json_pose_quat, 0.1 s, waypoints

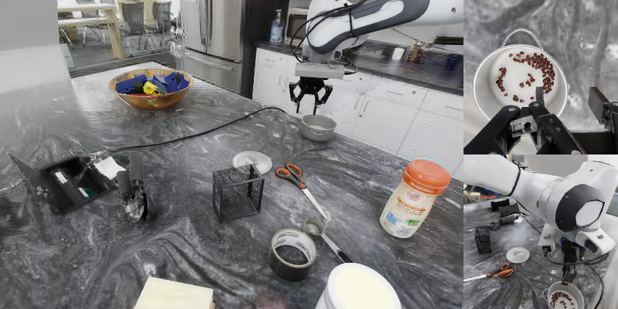R 598 -253 95, -5 0 -100, 94 34 -4, 52. Camera 385 581 473, 42 -70 -58, -84 -54 4
{"arm": {"position": [0.598, -0.253, 0.095], "rotation": [0.019, -0.573, -0.819, 0.013], "gripper": 0.052}}

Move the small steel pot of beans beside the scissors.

{"arm": {"position": [0.604, -0.264, 0.090], "rotation": [0.015, -0.577, -0.816, 0.018], "gripper": 0.051}}
